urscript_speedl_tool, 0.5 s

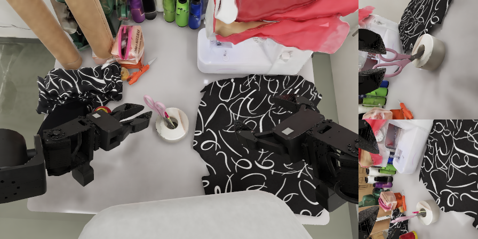R 159 544 185, -36 72 60, -86 1 -52, 92. L -91 665 220, 58 62 53, -78 23 58, 25. Camera 822, 0 96 28, 100 0 0

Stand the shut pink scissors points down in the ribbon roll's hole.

speedl(in_tool([0.000, 0.000, 0.000, 0.00, 0.00, 0.00]), a=5) # right
rq_move(0) # right
speedl(in_tool([-0.002, 0.001, -0.159, -0.01, 0.01, 0.00]), a=5) # left
rq_move(73) # left
